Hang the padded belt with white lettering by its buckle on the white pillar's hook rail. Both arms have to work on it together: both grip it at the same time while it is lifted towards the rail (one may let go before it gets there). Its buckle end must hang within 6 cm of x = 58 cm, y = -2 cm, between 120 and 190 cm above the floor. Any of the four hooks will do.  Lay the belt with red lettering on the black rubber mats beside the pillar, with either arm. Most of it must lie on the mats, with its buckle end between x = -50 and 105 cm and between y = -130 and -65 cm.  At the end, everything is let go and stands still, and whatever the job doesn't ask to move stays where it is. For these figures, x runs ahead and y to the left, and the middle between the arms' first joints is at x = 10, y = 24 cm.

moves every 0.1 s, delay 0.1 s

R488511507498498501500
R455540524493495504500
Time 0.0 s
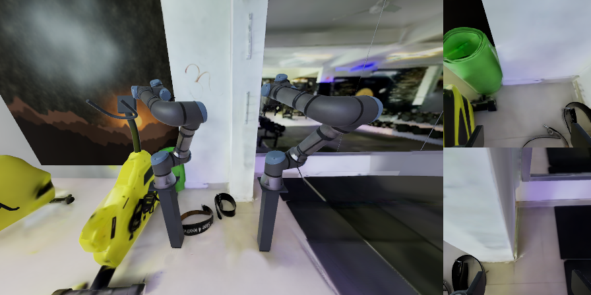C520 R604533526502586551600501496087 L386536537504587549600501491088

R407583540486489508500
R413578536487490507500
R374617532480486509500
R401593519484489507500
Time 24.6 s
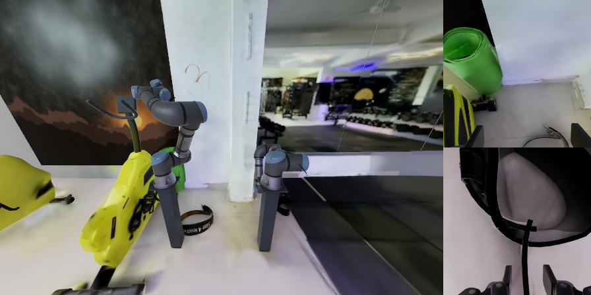C520 R643774524531595497546482413036 L386536537504587549600501491088

R498477504
R499483503
R499489502
R499493501
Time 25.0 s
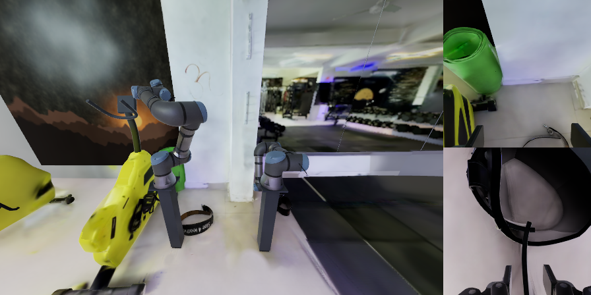C520 R643769525531595497546482413036 L386536537504587549600501491088

R499496501
R500497501
R500498501
hold
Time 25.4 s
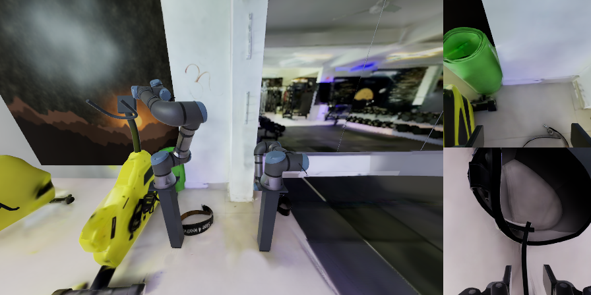C520 R643768525531595497546482413036 L386536537504587549600501491088

hold
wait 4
R501501500
R503502501499498501500
R508504502497496502500
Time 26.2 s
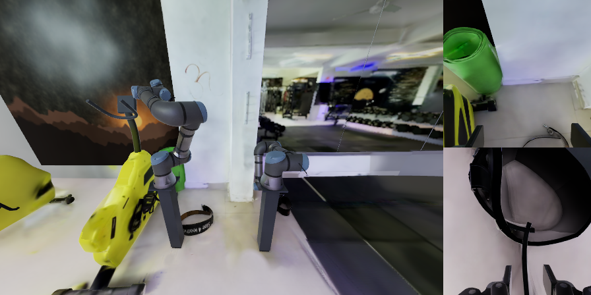C520 R643768525531595497546482413036 L386536537504587549600501491088

R513507504496493504500
R519509505495490506500
R525511507494487508500
R531511508494484510500
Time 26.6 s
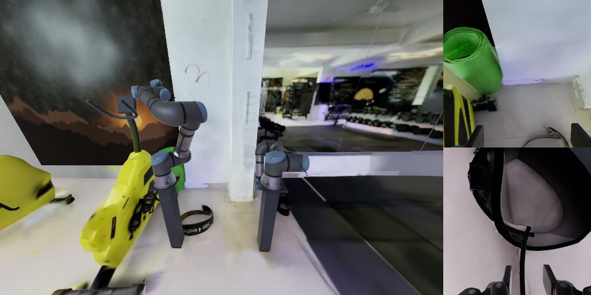C520 R646770526528596495552481417036 L386536537504587549600501491088

R537511509493482512500
R543511509494480513500
R548509509495478514500
R553508508496477514500
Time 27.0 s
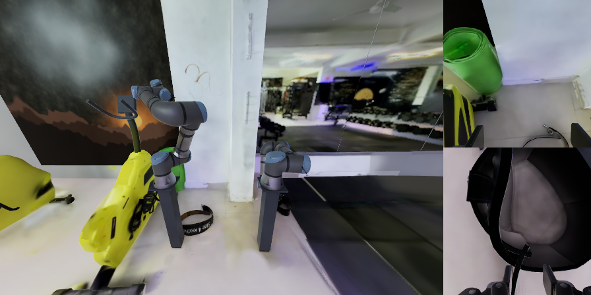C520 R655773528519598493566482427036 L386536537504587549600501491088

R557505506498476514500
R560503505500476514500
R561500503501476513500
R562498501503477512500
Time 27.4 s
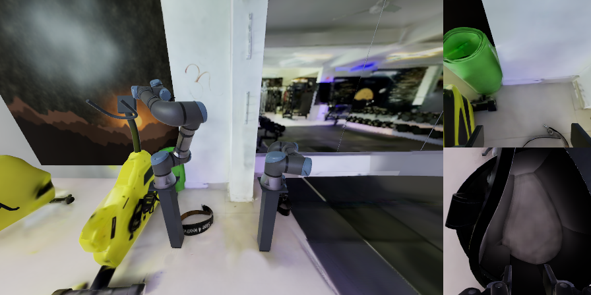C520 R669774529508600494581490442036 L386536537504587549600501491088

R561496499504478511500
R558495497505480510500
R553494495505482509500
R547494495505484507500
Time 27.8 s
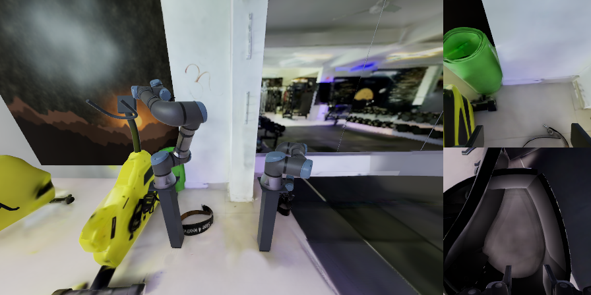C520 R683773528499600498591500458036 L386536537504587549600501491088

R539494495504487505500
R529495497504491504500
R519496498502494502500
R511497500502497501500
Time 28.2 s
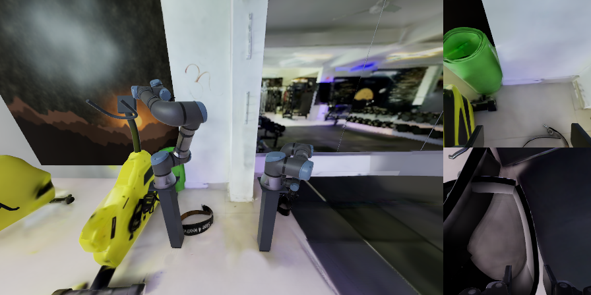C520 R691772527495600501594505467036 L386536537504587549600501491088

R506498501
R503499501
R502499501
R502499501
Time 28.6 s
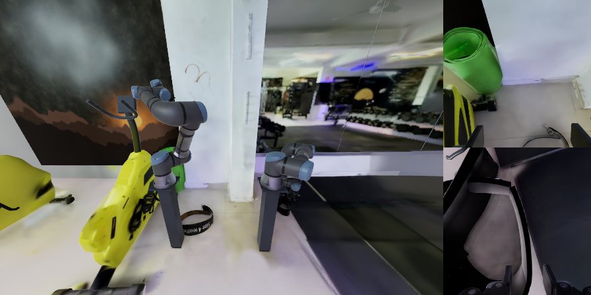C520 R692772526494600502595506468036 L386536537504587549600501491088

hold
hold
hold
hold
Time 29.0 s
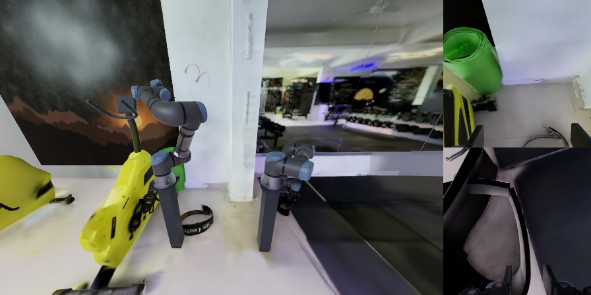C520 R693772527495600502595506468036 L386536537504587549600501491088

hold
R499506500
R500513500
R500518500
R499520498
R498522498
R498523498
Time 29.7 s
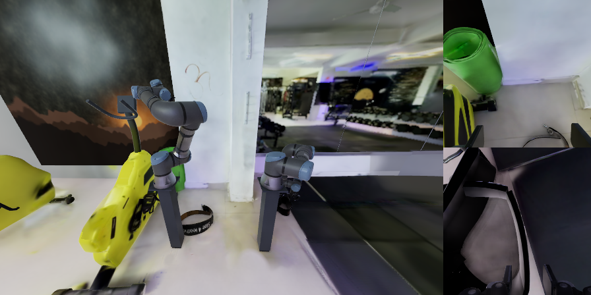C520 R694775528495600503595506468036 L386536537504587549600501491088

R498525498
R498522498
R497523497
R497523497
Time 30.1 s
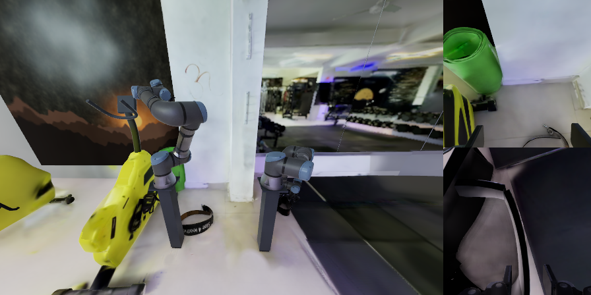C520 R694780528495600503595506468036 L386536537504587549600501491088

R497525497
R497522498
R497523498
R496523498
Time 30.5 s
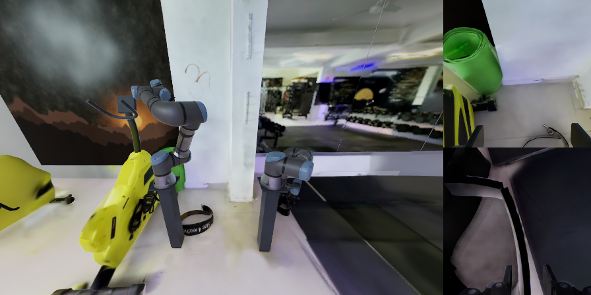C520 R694785528495600503595506468036 L386536537504587549600501491088

R496525498
R496522497
R497521497
R497519497
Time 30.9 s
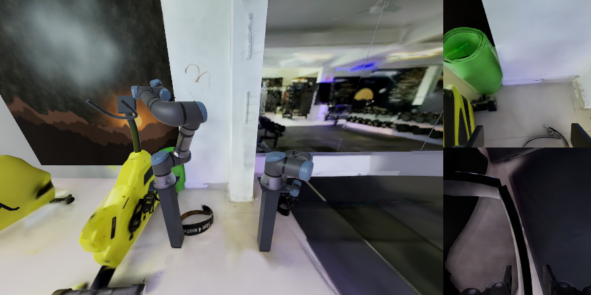C520 R693789528495600503595506468036 L386536537504587549600501491088

R497517497
R497515497
R497511497
R497508497
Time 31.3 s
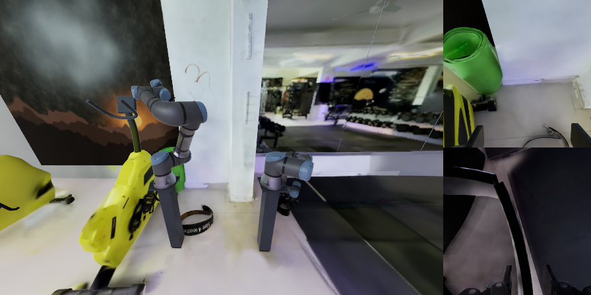C520 R693793528495600503595506468036 L386536537504587549600501491088

R497506497
R497504497
R498503498499500501464
R498501498499500501464
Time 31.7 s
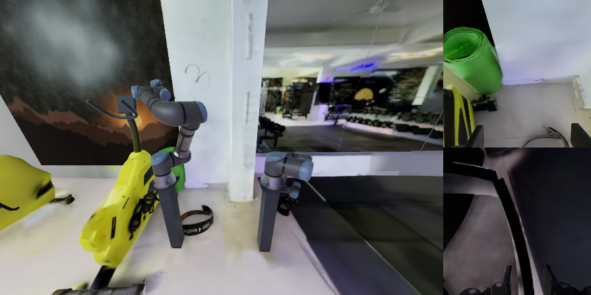C520 R693794527495600502595506468036 L386536537504587549600501491088

R499500499499500500464
hold
R500498500500500500473
R500498500500500500489
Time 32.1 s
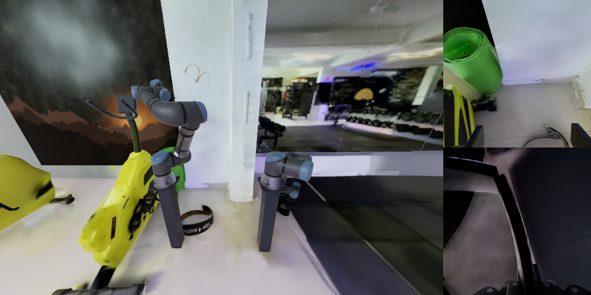C520 R692795527494600501595506468009 L386536537504587549600501491088

R500495499500500500491
R501495500500500500491
R502489501500500500491
R503483501
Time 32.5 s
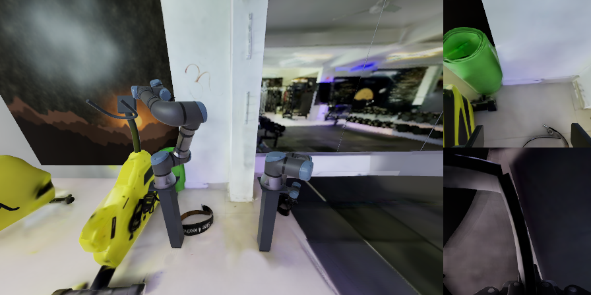C520 R692795526494600501595506468009 L386536537504587549600501491088

R504478502
R505475501
R505473502
R505472501
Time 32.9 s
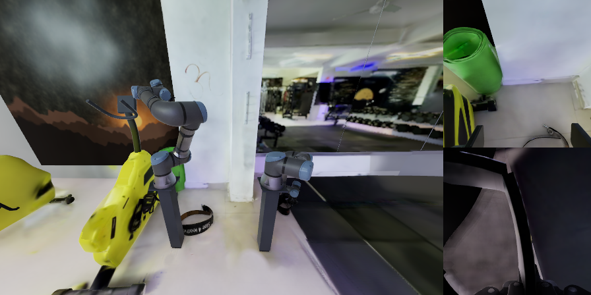C520 R692790526494600500595506468009 L386536537504587549600501491088

R505475501
R507475500
R508476499
R510476497
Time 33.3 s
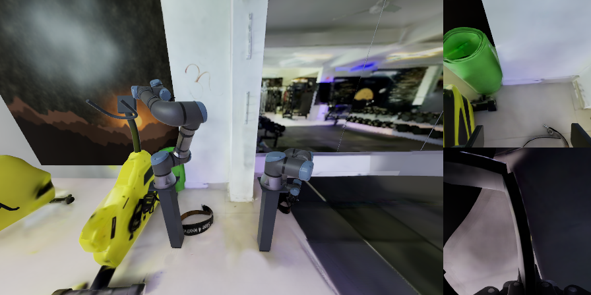C520 R693784525494600500595506468009 L386536537504587549600501491088

R511475496
R512475496502500500491
R512475495
R512475495
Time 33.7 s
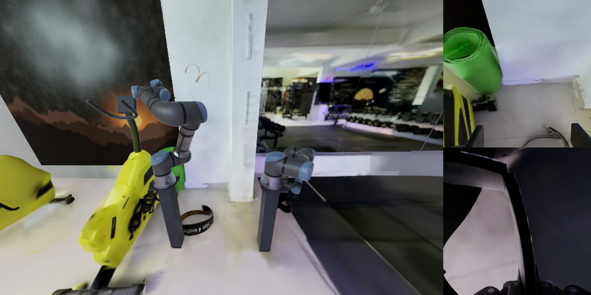C520 R694780524494600501595506468009 L386536537504587549600501491088

R509480497
R507486499
R505490501
R504494502
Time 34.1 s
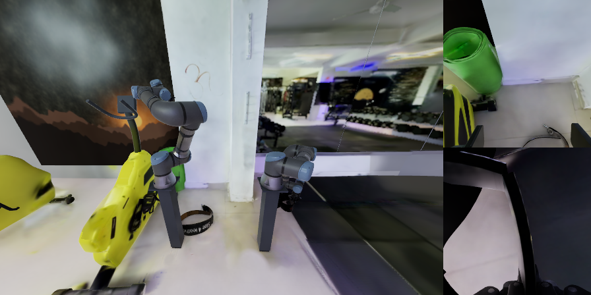C520 R696776522493600501595507468009 L386536537504587549600501491088

R503495502
R503496503
R502497503
R502498502
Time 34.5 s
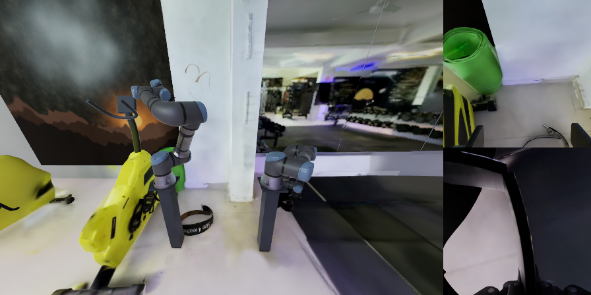C520 R697775523494600502595507468009 L386536537504587549600501491088

R501499501
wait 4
R504501496499503501491
R518502486499510500491
R539504471499523500491
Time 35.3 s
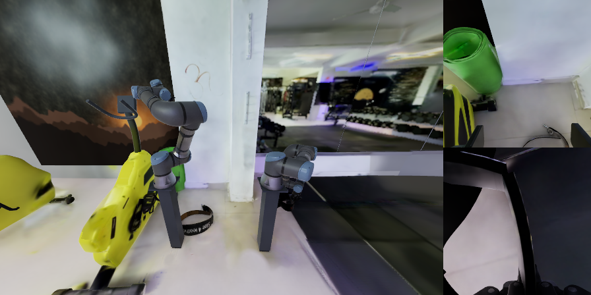C520 R698774522494600502594507467009 L386536537504587549600501491088

R562506452500536500491
R583508428500550500491
R597510405500562500491
R578508420500551500491
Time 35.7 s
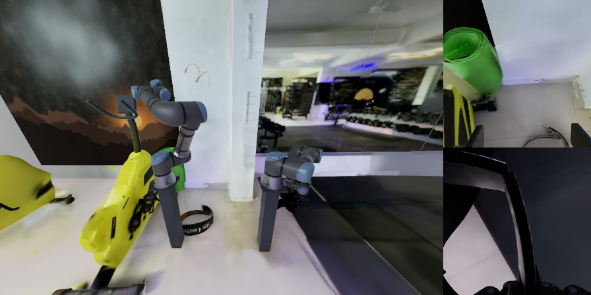C520 R714775510495600504579507439009 L386536537504587549600501491088

R582508404500556500491
R582507391500559500491
R564506410500548500491
R565506396500552500491
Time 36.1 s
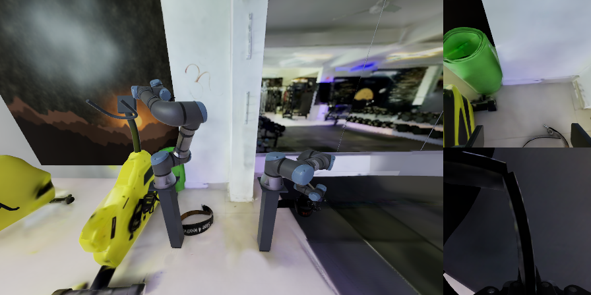C520 R734777487498600506542507410009 L386536537504587549600501491088

R560505389500553501491
R545505411500542501491
R542504408500542501491
R534504416500537500491
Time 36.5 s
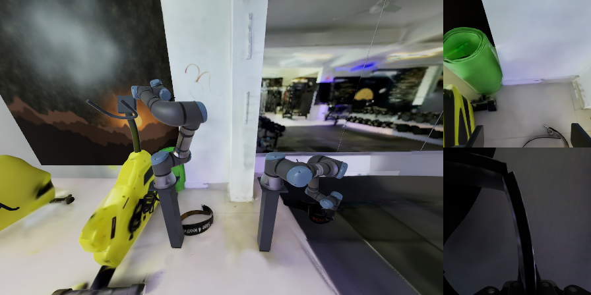C520 R747777464500600507504507400009 L386536537504587549600501491088

R526503430500531500491
R518503449500522500491
R510502469500513500491
R504502483500507500491
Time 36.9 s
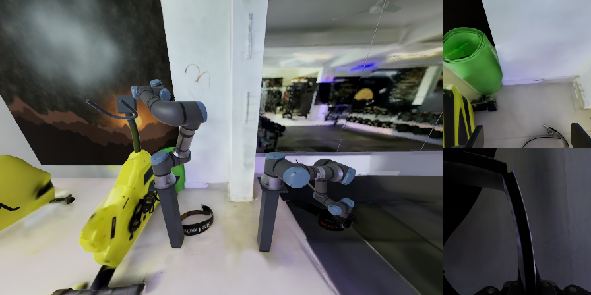C520 R753778448501600507480507402009 L386536537504587549600501491088

R501502492500503500491
R500502496
R500502498
R500502499
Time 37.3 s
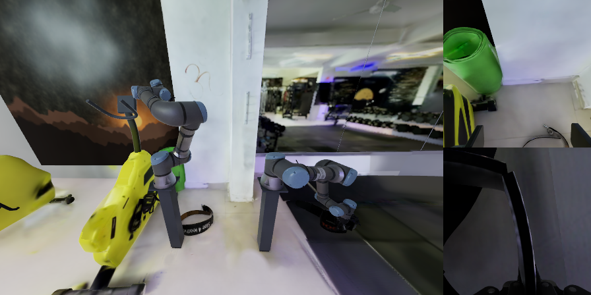C520 R754778446502600507478507403009 L386536537504587549600501491088

hold
hold
hold
hold
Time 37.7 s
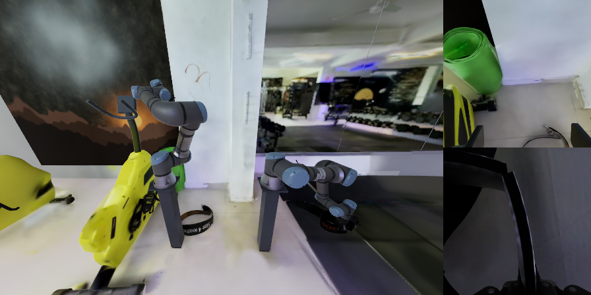C520 R754778446502600507478507403009 L386536537504587549600501491088

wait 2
R499505500
R499511500
R499517500
R500517501
R500520501
R500521501
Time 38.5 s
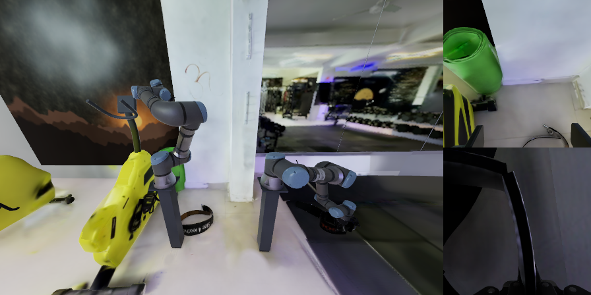C520 R753782446502600507478507403009 L386536537504587549600501491088

R500522500
R500520500
R500518500
R500516500
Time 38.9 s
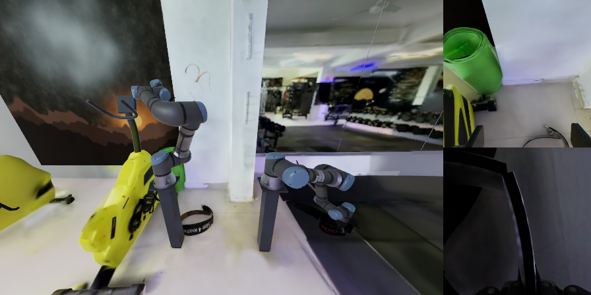C520 R753787446502600507478507403009 L386536537504587549600501491088

R500513500
R500511500
R500507500
R500504500
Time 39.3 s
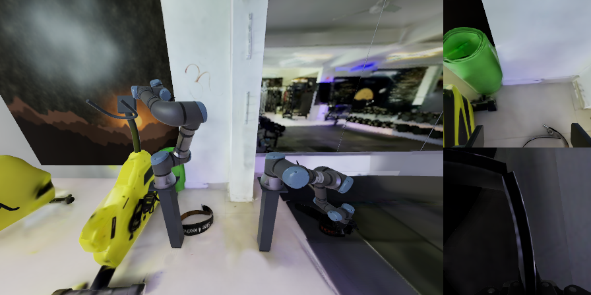C520 R753790446502600507478507403009 L386536537504587549600501491088

R500502500500501501537
R500501500500501501537
R500500500500501501537
R500500500500500500537
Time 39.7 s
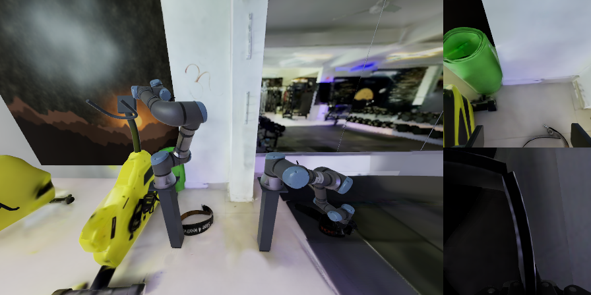C520 R753791446501600507477507403014 L386536537504587549600501491088

R499500500500500500532
R499500500500500500515
R499494499
R499488499
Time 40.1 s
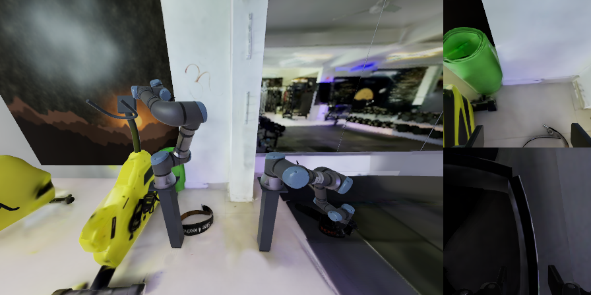C520 R753791446501600507477507403046 L386536537504587549600501491088

R500482499
R502477499
R501475499
R501474498
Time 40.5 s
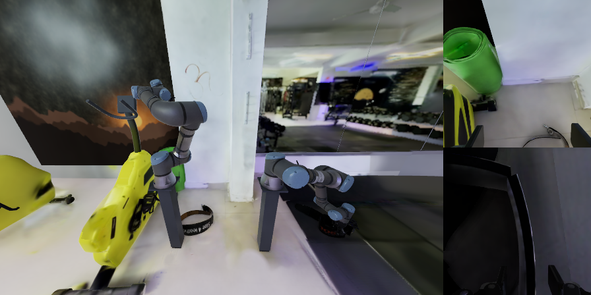C520 R753788446501600507477507403046 L386536537504587549600501491088

R501478499
R502478499
R502478499
R502476499
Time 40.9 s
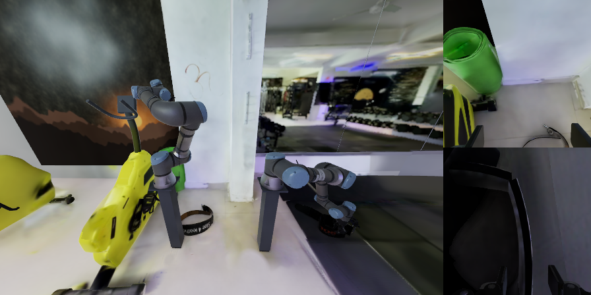C520 R753782445501600507477507403046 L386536537504587549600501491088

R502475498
R501474498
R501474498
R501478499
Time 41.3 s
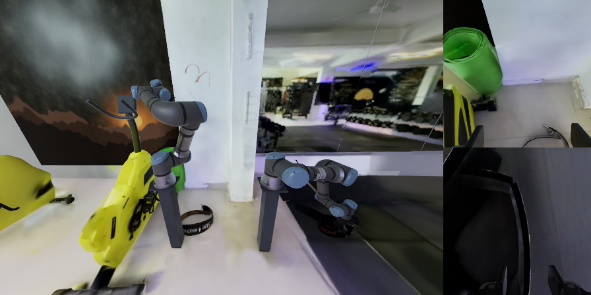C520 R753776445501600507477507403046 L386536537504587549600501491088

R502484499
R502489500
R502493500
R502496500
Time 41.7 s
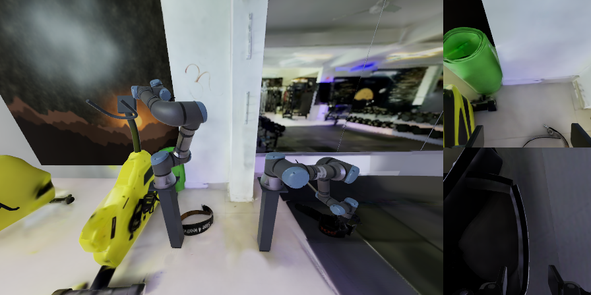C520 R753773445501600507477507403046 L386536537504587549600501491088

R502497500
R502498500
R501498500
hold
hold
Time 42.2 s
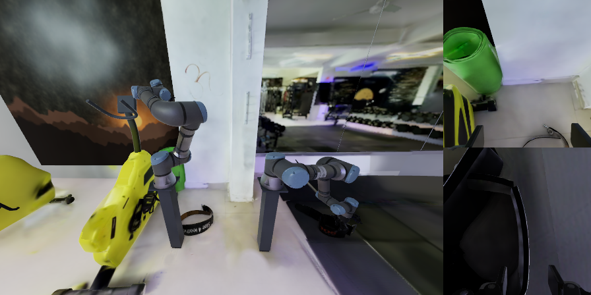C520 R753772445501600507477507403046 L386536537504587549600501491088

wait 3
L498504503499499499500
L493516511498497497500
L487535523495494493500
L481560537491490490500
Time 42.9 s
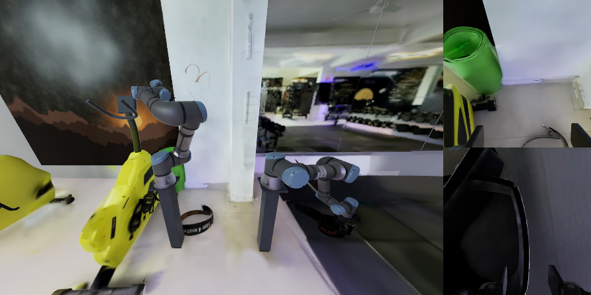C520 R753772445501600507477507403046 L385538539505587549600499492088

L478587549488486486500
L479615556484482483500
L485597545486485486500
L493617543484483486500
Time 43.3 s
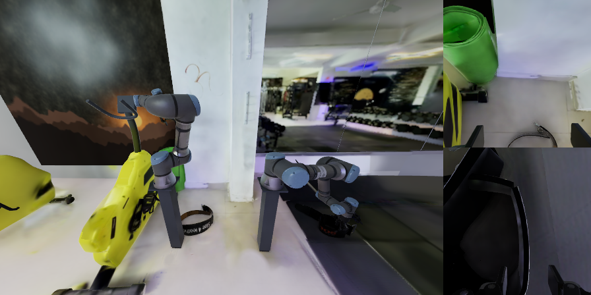C520 R753772445501600507477507403046 L380559551510591540599487505088

L503637538481481485500
L505613528484484489500
L515635522481481488500
L514601513485486492500
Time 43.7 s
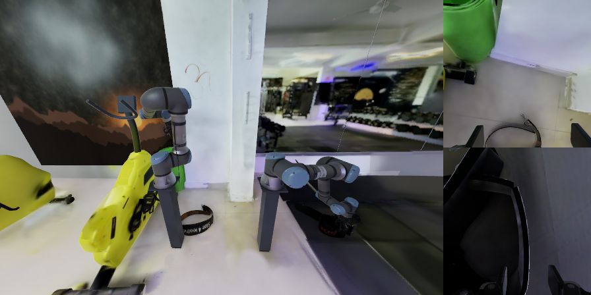C520 R753772445501600507477507403046 L379584559515594530596479520088

L524623505482483491500
L534641492479480491500
L530617490482483493500
L539629477479481494500
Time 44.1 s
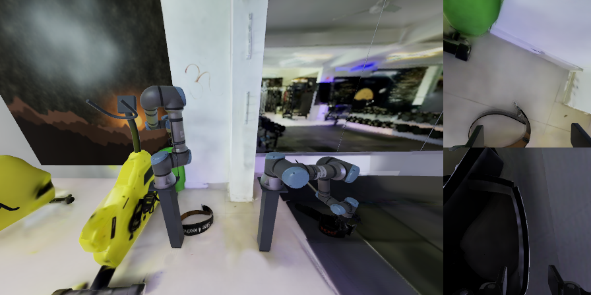C520 R753772445501600507477507403046 L385618561519597516589476539088

L530593479485486496500
L538604467482485497500
L543608455481483498500
L535586461484487499500
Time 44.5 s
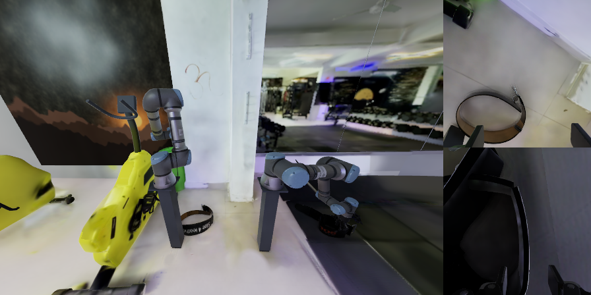C520 R753772445501600507477507403046 L394643555521598505582479554088

L538586453484486500500
L536577450485487500500
L533569450486488501500
L527554458488490501500
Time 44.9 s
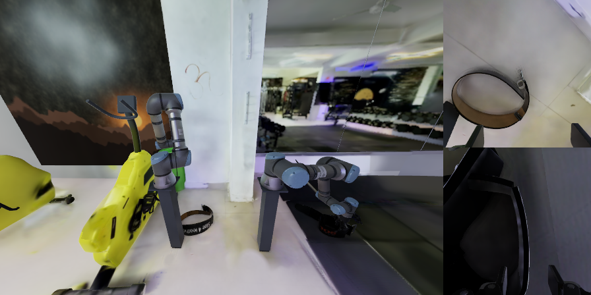C520 R753772445501600507477507403046 L403664544522597494575487565088

L518536470492494501500
L511521482495496501500
L506511490497498500500
L503505495
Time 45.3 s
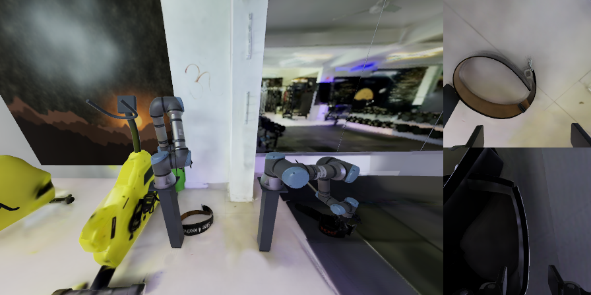C520 R753772445501600507477507403046 L407672537521597489571492570088

L501502498
hold
hold
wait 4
L499502502
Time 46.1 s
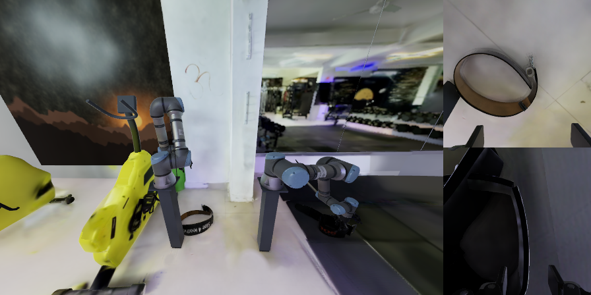C520 R753772445501600507477507403046 L407673536522597488571493570088

L497509505500497501500
L494520511500493503500
L490534518499489504500
L486550523499484506500
L483566527498480507500
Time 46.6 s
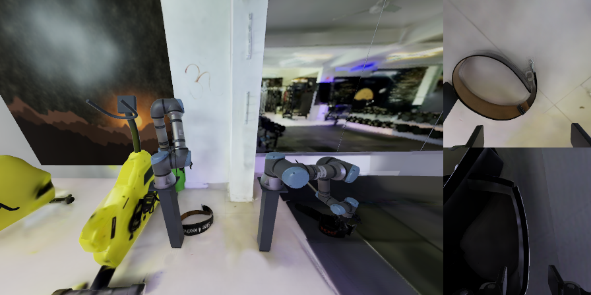C520 R753772445501600507477507403046 L406678539520597489566495575088

L482582527498476508500
L482598525498472508500
L483611519498469509500
L485622510499466509500
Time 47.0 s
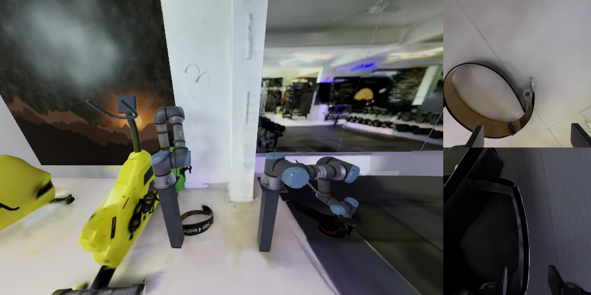C520 R753772445501600507477507403046 L401698546516598491550500587088

L488630499499465510500
L492601495500473508500
L496604484500472508500
L499605474500471507500
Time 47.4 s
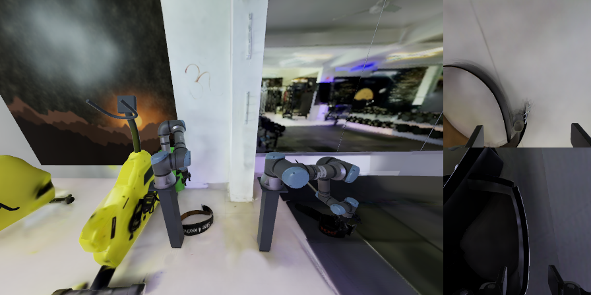C520 R753772445501600507477507403046 L398727547511599494525503597088

L502612463501469507500
L506615452501468507500
L509611442502468507500
L511602437502470507500
